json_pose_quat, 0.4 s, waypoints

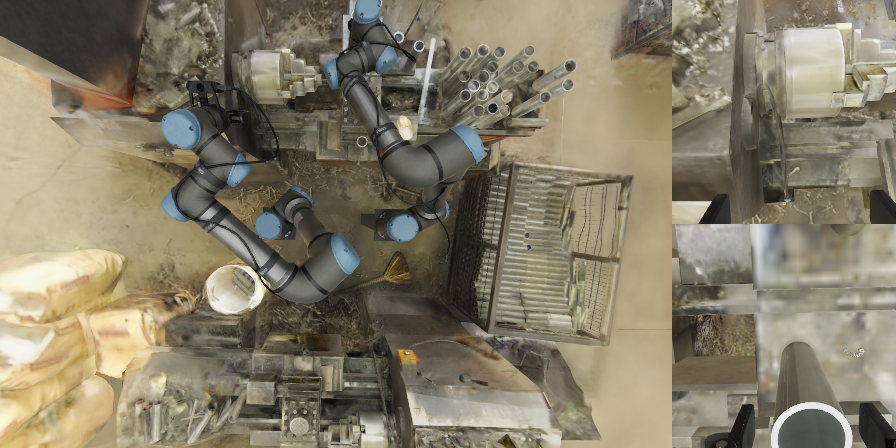R 648 -74 1099, 0 0 -100, 0 -100 0, 71. L 377 339 1341, 48 0 -88, -1 -100 0, 88. Camera 71 12 2145, -6 -1 -100, 1 -100 1
{"right": {"position": [0.648, -0.074, 1.099], "rotation": [0.001, -1.000, 0.000, -0.001], "gripper": 0.071}, "left": {"position": [0.377, 0.339, 1.341], "rotation": [0.000, 0.969, -0.004, 0.245], "gripper": 0.088}}

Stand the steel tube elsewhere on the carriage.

{"right": {"position": [0.648, -0.075, 1.091], "rotation": [0.000, -1.000, 0.000, 0.000], "gripper": 0.054}}
